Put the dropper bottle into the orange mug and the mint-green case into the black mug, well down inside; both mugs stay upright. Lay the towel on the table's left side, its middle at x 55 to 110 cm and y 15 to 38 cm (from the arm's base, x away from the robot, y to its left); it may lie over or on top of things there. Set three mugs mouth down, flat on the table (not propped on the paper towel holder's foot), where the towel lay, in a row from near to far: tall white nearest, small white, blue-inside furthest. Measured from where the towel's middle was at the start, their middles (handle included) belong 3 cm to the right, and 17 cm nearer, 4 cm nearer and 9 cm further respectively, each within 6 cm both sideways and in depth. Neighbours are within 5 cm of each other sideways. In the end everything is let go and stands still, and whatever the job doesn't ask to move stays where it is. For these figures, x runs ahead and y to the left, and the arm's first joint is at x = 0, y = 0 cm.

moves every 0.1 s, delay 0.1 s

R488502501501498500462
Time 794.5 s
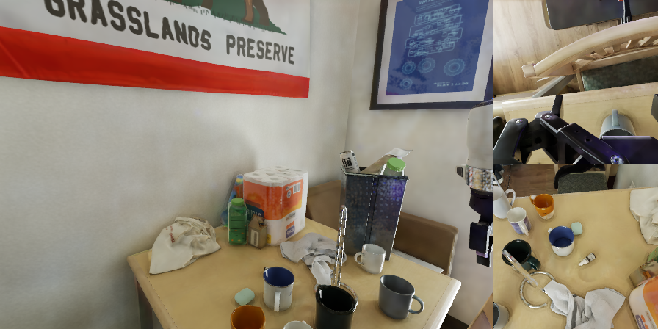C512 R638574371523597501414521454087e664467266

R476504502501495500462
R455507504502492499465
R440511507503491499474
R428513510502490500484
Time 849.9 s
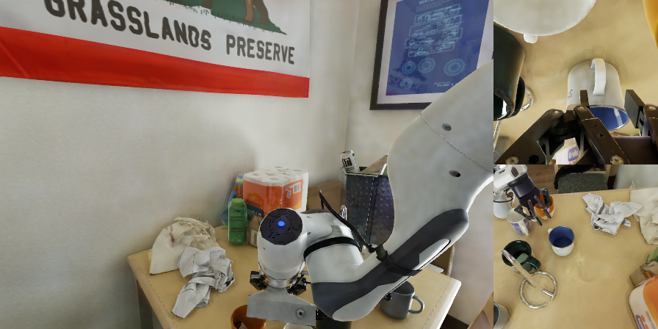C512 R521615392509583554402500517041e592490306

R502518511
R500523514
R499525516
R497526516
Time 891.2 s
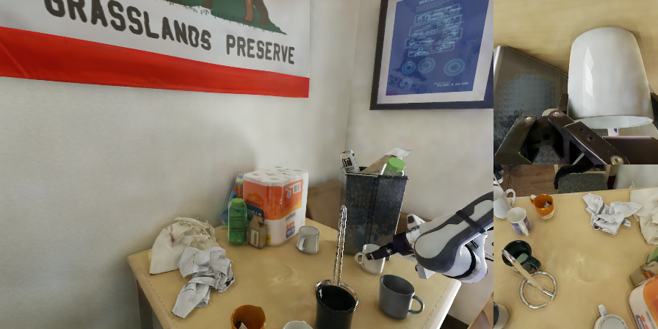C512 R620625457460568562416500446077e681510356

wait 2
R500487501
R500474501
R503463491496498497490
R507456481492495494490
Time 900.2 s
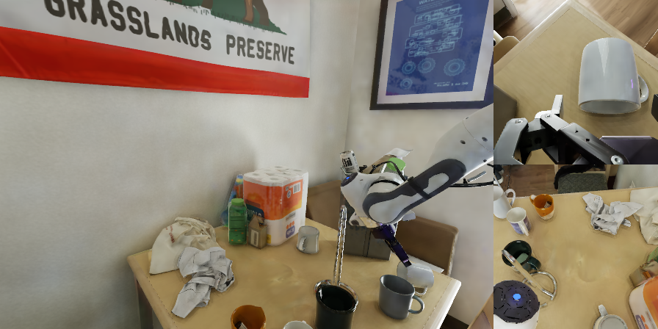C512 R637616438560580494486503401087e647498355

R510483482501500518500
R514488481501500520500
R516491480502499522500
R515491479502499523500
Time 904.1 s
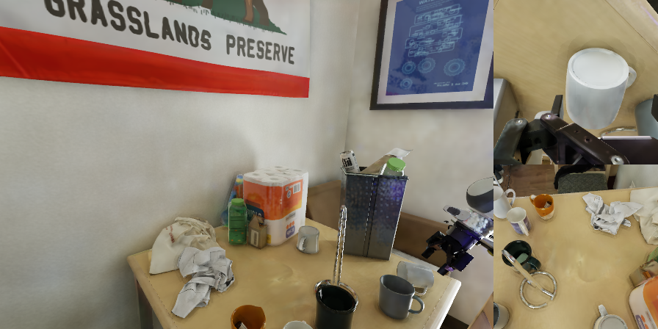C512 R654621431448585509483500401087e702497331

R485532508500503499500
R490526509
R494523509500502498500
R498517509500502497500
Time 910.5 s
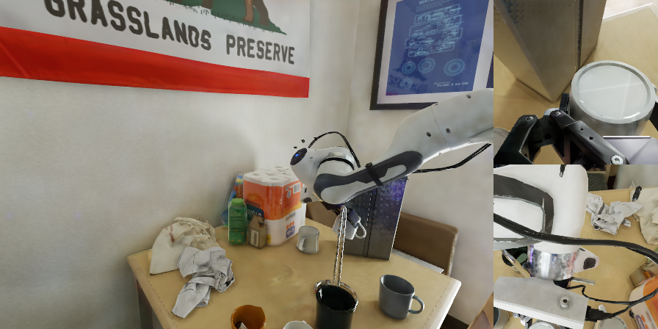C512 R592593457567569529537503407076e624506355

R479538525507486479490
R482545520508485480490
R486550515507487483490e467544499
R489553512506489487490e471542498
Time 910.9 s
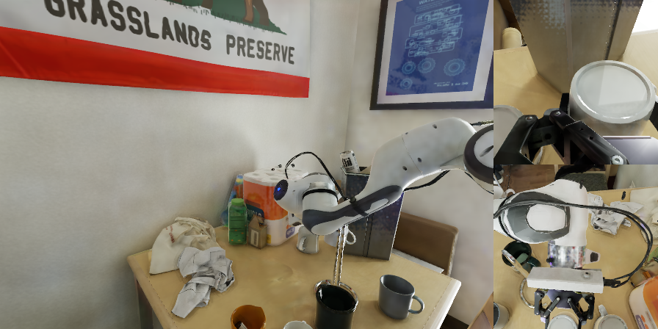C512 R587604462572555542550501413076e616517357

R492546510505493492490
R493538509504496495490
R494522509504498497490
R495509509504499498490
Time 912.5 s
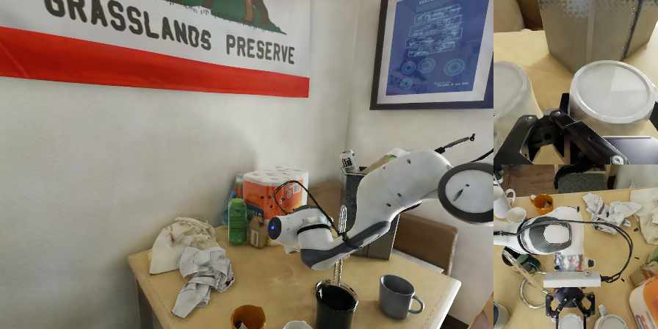C512 R585621465573546551557500418076e608531356

R501500498
R501500498
R500500498
R500500498
R500505498
R500511498
R500514498
R500517498
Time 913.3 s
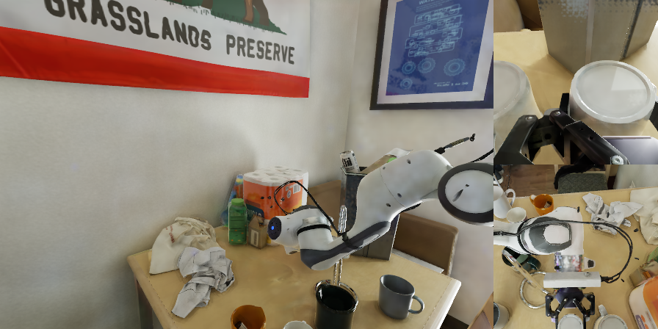C512 R585622465573545551557499418076e608531357

R500516499
R499514501
R498510503
R497507504
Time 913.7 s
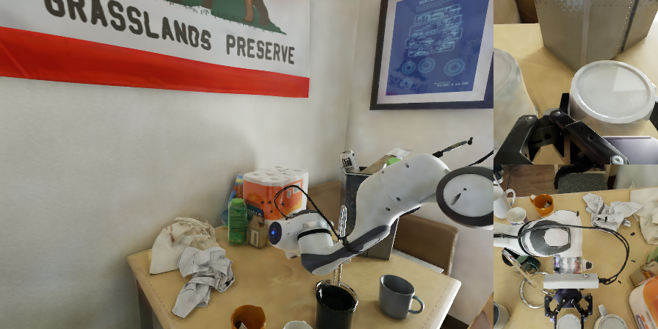C512 R586625463574546550557498418076e608533357

R497505504
R497504503
R497504503502500501514
R497504503502500501512
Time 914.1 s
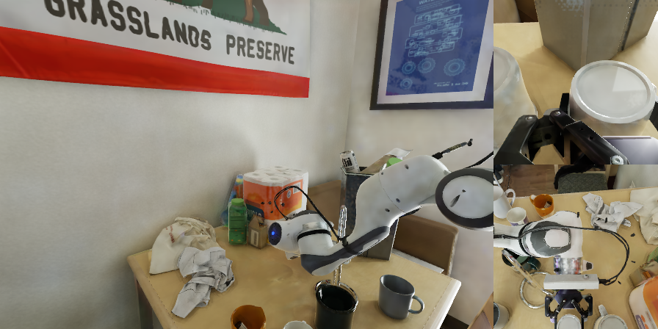C512 R586626464574546550557498418076e608533357

R497504503502500501512
R498504502502500501507
R499504501
R500504501
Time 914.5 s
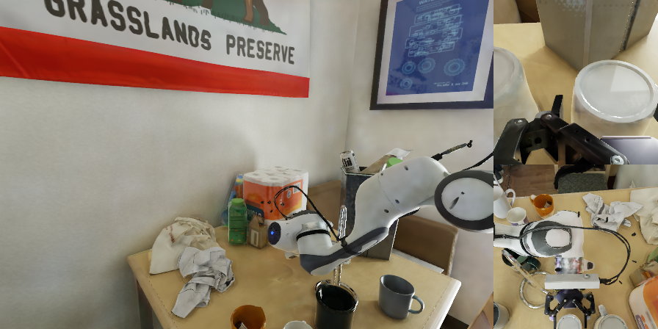C512 R585626464574546550556499417087e607534357

R500502501
hold
hold
hold
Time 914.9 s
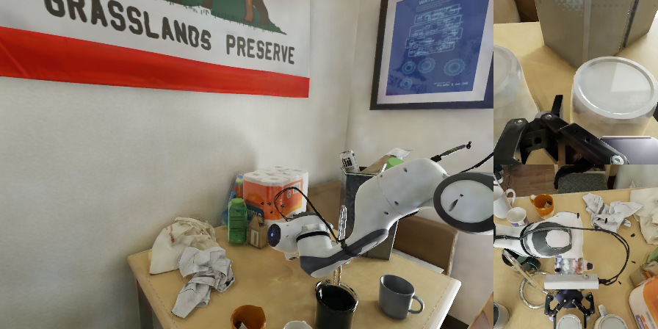C512 R585627464574545550556500417087e607535357

hold
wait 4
R496489497
R492479494
R485460488
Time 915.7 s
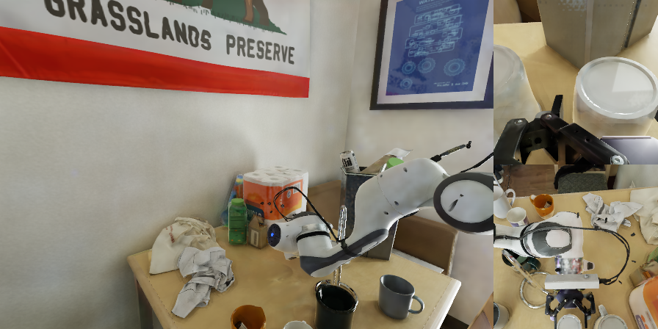C512 R584626465573545551557501418087e607534356

R479443483
R466440474497501499500
R455443466495501499500
R448457455493500500460
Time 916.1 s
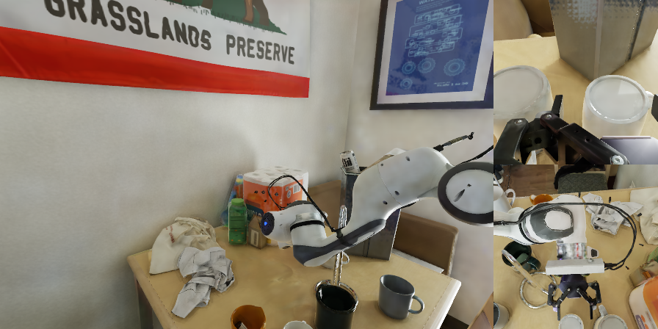C512 R576613464572544553558504419087e605530354

R445469448492499500460
R450478440491497500460
R456482435491495501462
R465483429491493501472
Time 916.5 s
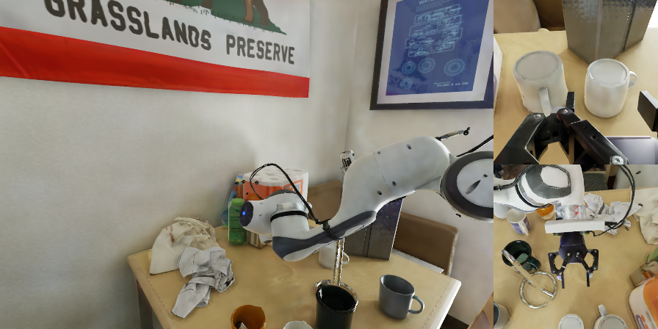C512 R557604451569547555561502421061e599524348

R473482424491491501481e505442476
R482481419492490502490e512433473
R487481416493488502500
R493482414493487503500
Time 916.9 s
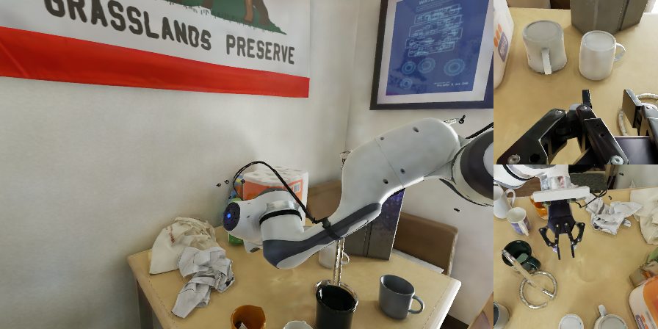C512 R544601432562552558569499428037e597514342

R498483412493486503500
R503484412493485503500
R506485411493484503500
R510486411493483503500
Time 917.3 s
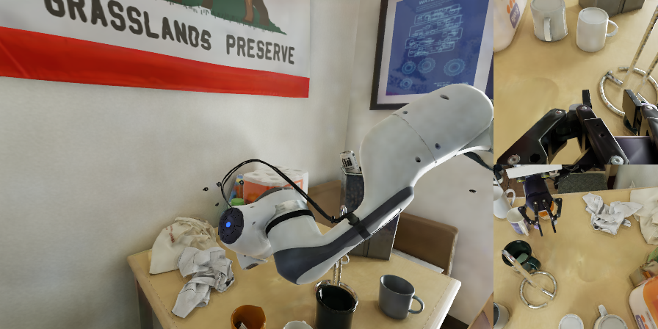C512 R536598409551557564579498439037e601499334

R512487412493483503500
R515487413493482503500
R517488414493482502500
R519489415493482502500
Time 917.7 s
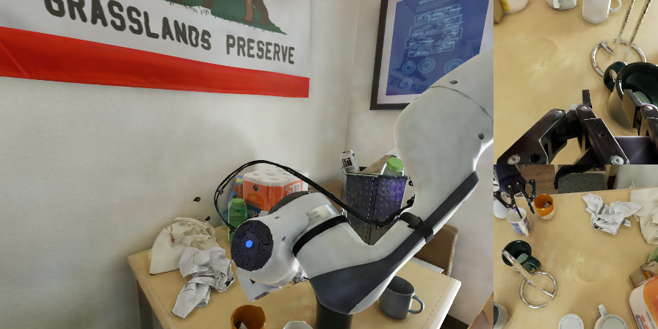C512 R533596385536564568590497456037e607486325

R519490417493482502500
R520491418493482502500
R520493419493481502500
R521495420493480501500
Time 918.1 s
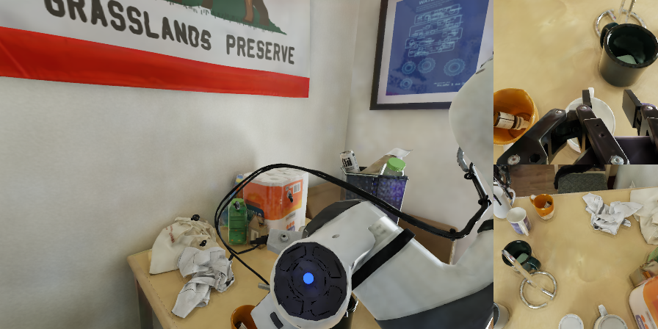C512 R532596360519570569597498474037e614477314

R522498422494480501500
R522501429494480500500
R521504435494480499500
R518510451495483499500
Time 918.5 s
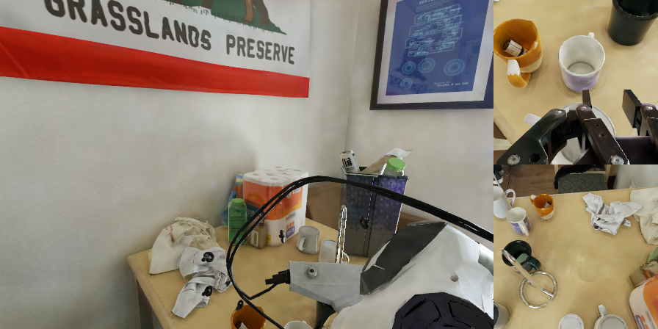C512 R533598335503576565600501495037e621470304

R515514464496485498500
R512510480498490498500
R508505491500493498500
R506500498501496499500
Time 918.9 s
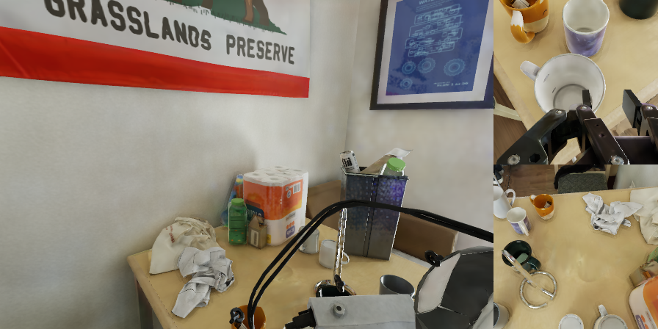C512 R536602324495579561600501507037e624468299

R504497500501497499500
R504497500502497499500
R504497500502497499500
R504496501502498499500
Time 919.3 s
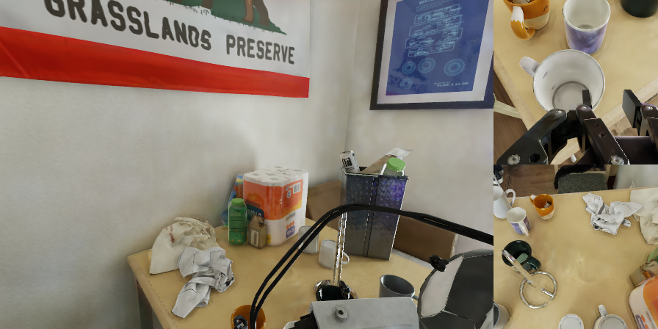C512 R536603323494579560600501509037e624468299

R504496500
R502497501
R502498501
hold
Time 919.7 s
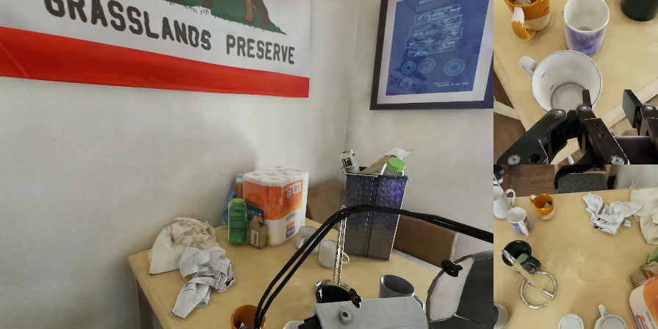C512 R537602323493578562599500511037e625468297

hold
hold
hold
R499501499
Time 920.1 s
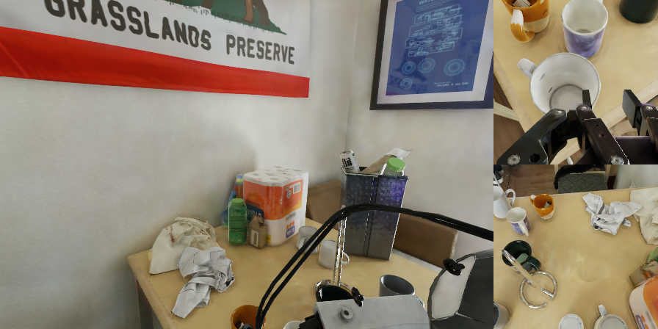C512 R537601324493578562599500511037e625467297

R499501498
R499501499
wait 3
R498500498499504500500
R497499497499507500500
R496508502499508500500
R496518509500508499500
R497526512500507499500
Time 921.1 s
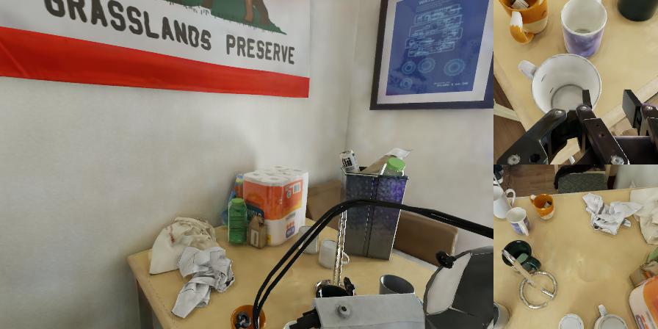C512 R537601324495579562600501507037e625468298

R496530516500505499500
R496529517500503500500
R495526516
R495521514
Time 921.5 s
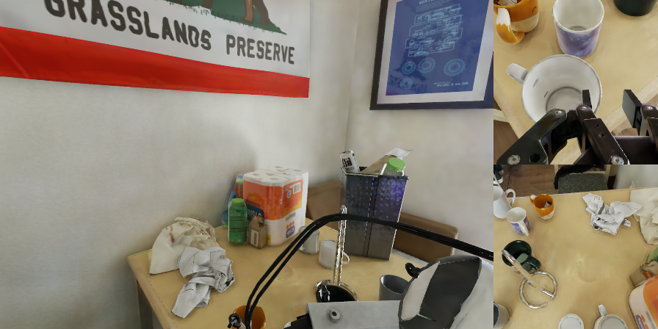C512 R537607327498580560600500504037e620471304

R495517512
R495512509
R495508506503502501500
R495505505503501501500
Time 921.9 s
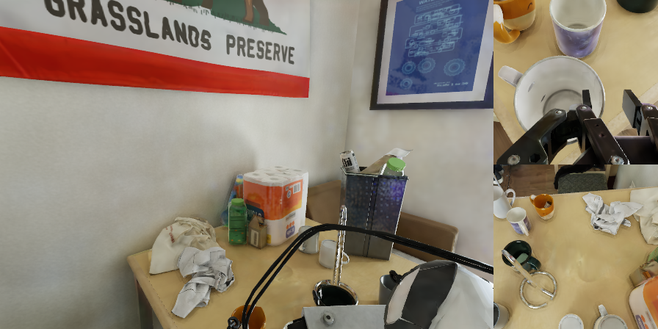C512 R537612330499580560600499503037e618473308

R496503505503501501500
R496503504503501501500
R497503504503501501500
R497503503
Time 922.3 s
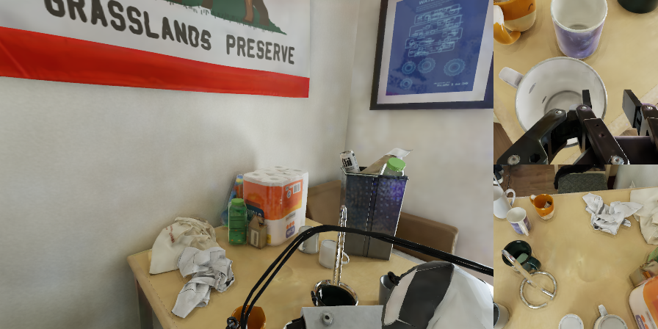C512 R537612330498580560600500503037e617473309

R498503502
R498502501
hold
hold
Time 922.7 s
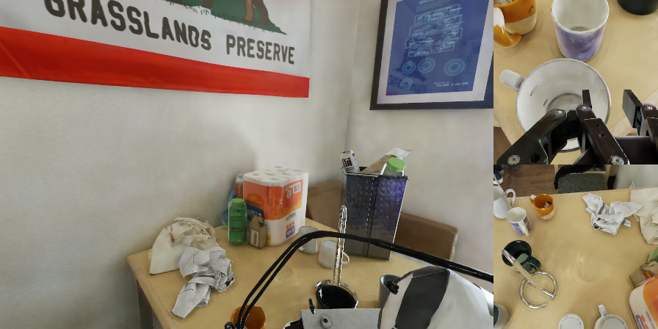C512 R536613331499579562600500502037e616474310

hold
hold
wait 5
R501499500500500500462
R501499500500500500462
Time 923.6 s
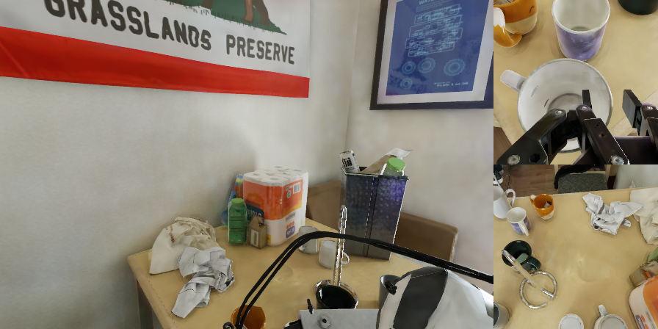C512 R536613331499579562600500502036e615474310

R501499500500500500465
R501499500500500500474
R501499500500500500483
R501499499500500500490
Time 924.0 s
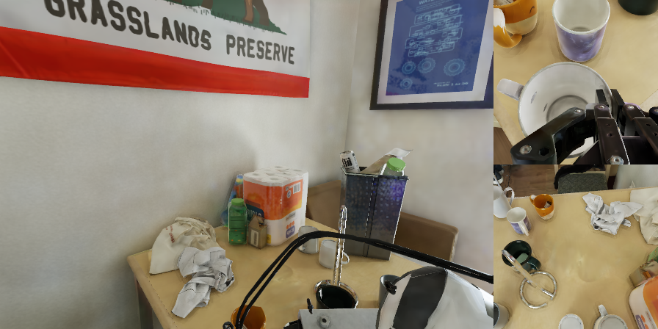C512 R536613331499579562600500502010e615474310

R501499499500500500490
R501499499500500500490
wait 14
R500486500
R500473500
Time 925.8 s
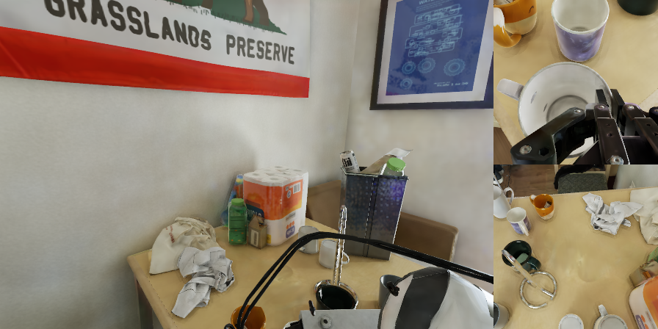C512 R536613331499579562600500502010e616474309

R501452503500501500490
R501433508500501500490
R510424518498505501490
R518421528497508501490
